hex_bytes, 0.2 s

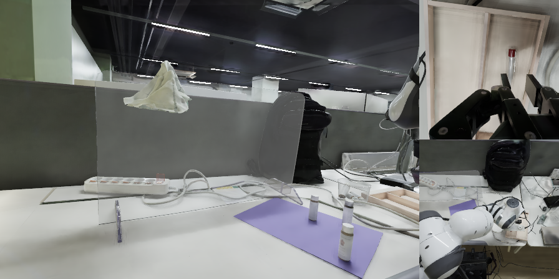R 704 194 632, 17 99 3, -94 17 -30, 27. Camera 297, 1 10 99, 100 -5 0

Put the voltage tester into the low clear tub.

8027E88917F17F2825B1A
